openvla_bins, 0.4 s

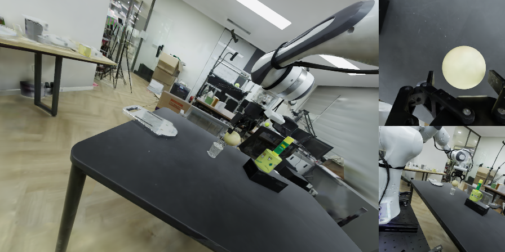R 217 42 580, -48 79 39, -80 -20 -57, 84. Camera 306, 48 -80 -36

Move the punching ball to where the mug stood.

153 106 89 128 127 128 255
